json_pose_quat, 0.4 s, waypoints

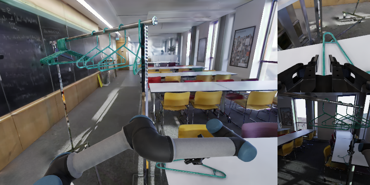R 677 -172 97, -47 61 -64, 79 61 0, 22. Camera 37 -504 723, 61 74 -28, 77 -64 -3
{"arm": {"position": [0.677, -0.172, 0.097], "rotation": [0.381, -0.401, -0.812, -0.188], "gripper": 0.022}}

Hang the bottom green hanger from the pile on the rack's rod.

{"arm": {"position": [0.676, -0.171, 0.034], "rotation": [0.381, -0.401, -0.812, -0.187], "gripper": 0.023}}
